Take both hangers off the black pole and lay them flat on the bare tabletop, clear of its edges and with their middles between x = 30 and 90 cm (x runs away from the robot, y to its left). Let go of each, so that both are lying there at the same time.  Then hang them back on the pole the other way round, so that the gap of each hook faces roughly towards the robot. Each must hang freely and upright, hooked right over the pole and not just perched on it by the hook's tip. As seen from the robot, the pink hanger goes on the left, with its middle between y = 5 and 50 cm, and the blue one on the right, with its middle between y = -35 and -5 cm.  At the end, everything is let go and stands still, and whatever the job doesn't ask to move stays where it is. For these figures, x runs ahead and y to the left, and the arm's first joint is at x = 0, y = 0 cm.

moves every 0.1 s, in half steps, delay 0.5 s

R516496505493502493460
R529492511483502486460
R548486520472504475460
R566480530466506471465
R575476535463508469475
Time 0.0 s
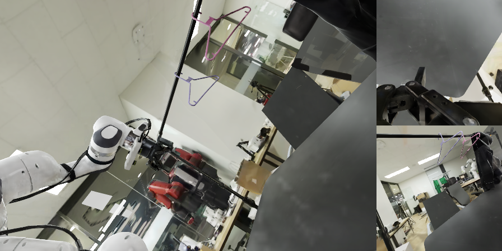C490 R525475471509597521428492569088e431411376

R581476535461508468485
R581476533461510468495
R582474531461510468500
R582472531461510468500
R581470533461510468500
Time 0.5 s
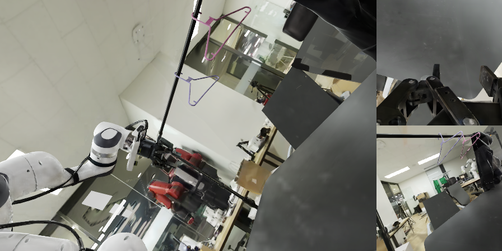C490 R530474473521597508429509570050e433410380

R581468535463510469500
R581470535463510469500
R581470535463510469500
R579472537463510469500
R577472541465510469500
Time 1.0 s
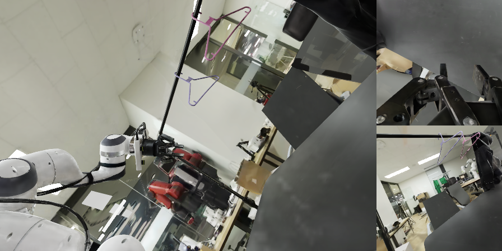C490 R543471478542589483437542565039e444409391

R575474543465510469500
R573474543465510469500
R573474543465510469500
R573474543465512467500
R573474543467512467500
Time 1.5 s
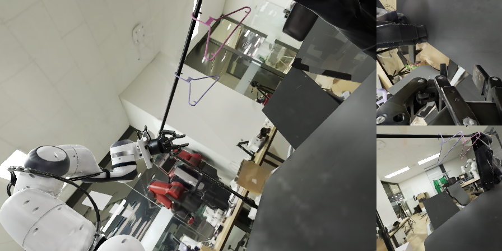C490 R556467482559571460451570553039e458412404

R571476540467512467500
R569476538467510469500
R550482528476510478500
R544480524478508480500
R538474521478508482500
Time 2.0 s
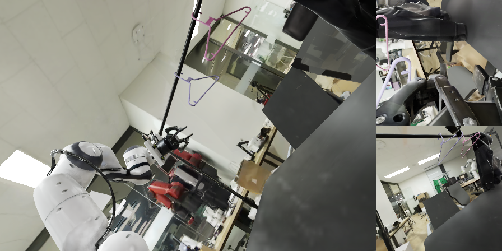C490 R569463487570545444470589534039e471420418

R536470519477506484500
R531474517479506486500
R525478514483506488500
R521478512485506491500
R519478512485506491500
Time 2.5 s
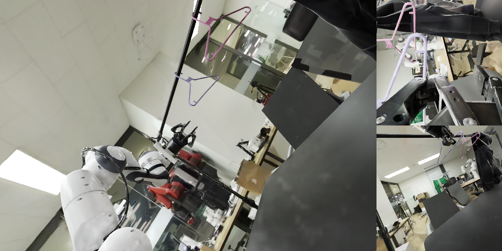C490 R579462493573521435488598518039e479430430

R519478512485506491500
R519478512485506491500
R515482509487506493500
R509484507490504495500
R504484504494504497500
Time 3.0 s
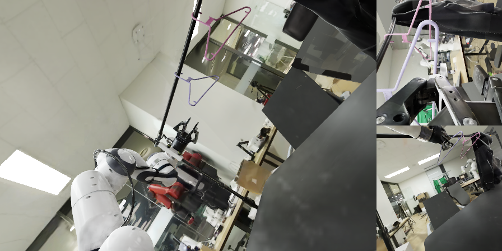C490 R584460495574508433497600509039e481437436

R500482504494504497500
R500480502496504498500
R500482502494504499500
R500488502
R500494502
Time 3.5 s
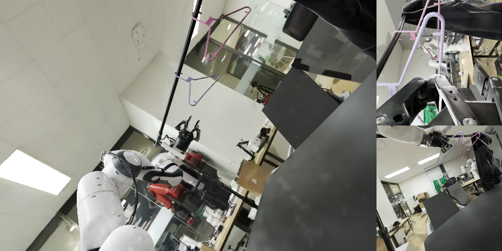C490 R587459496573502432501600503039e482441439

hold
hold
hold
hold
hold
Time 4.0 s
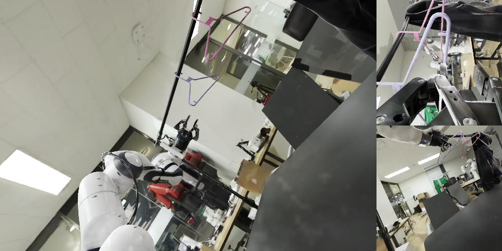C490 R587457497572500431501600501039e482442440

hold
R518494476
R536488453502500500500
R538488451
R551486440
R552490438
R547492440502496502500
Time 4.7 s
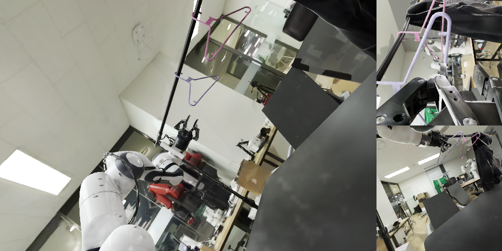C490 R587457497572499430502600501039e483443441

R539496447
R530502454502494502500
R523506464502492502500
R519506470502492502500
R515506471504492502500
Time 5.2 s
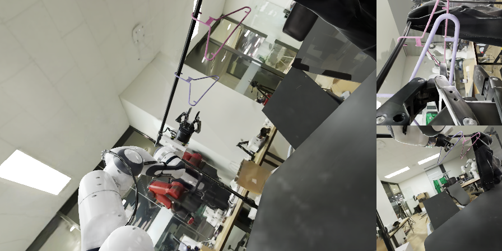C490 R596454488569499428503600501039e485441438

R512506473504494502500
R512508475504494502500
R512508475504494502500
R512510477504494502500
R508510479504494502500
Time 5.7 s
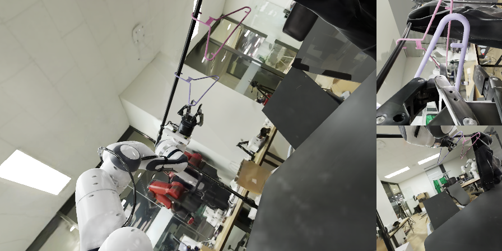C490 R602453482569498428503600500039e487439435

R504508482504494502500
R501508486504492502500
R499508488506492503500
R499508490506492503500
R499508488506494501500
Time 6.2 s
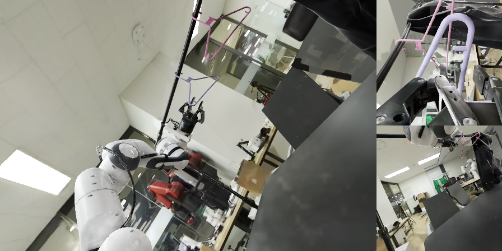C490 R604453479569498428502600500039e488438433

R497512488504496500500
R495518490
R492522495
R494520499
R496514502
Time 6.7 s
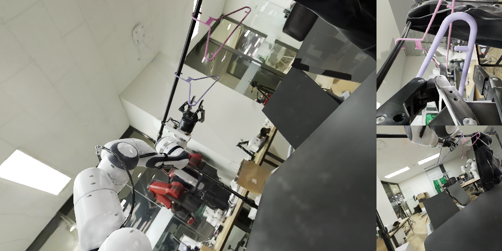C490 R605452479570498428502600500039e487437433

R500506504
hold
R502496504
R502496504
R502496504
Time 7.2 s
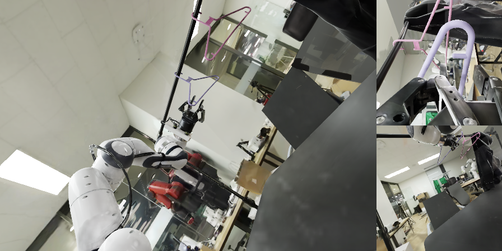C490 R605454477571500430502600502039e486435430

R502498504
R502498504
R502498504
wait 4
R502504502
R502504502
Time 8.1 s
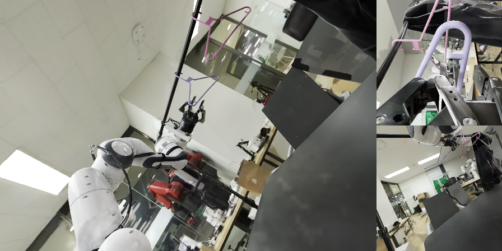C490 R605454477571500430502600502039e486435430

R502502502500500502460
R500502500500500502460
R500500500500500502464
R500500500500500502474
R500500500500500502484
R500500500500500500493
R500500498500500500493
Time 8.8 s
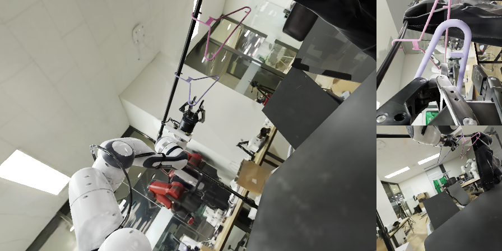C490 R605454477571500430502600502031e486435430

R500500498500500500493
hold
hold
hold
hold
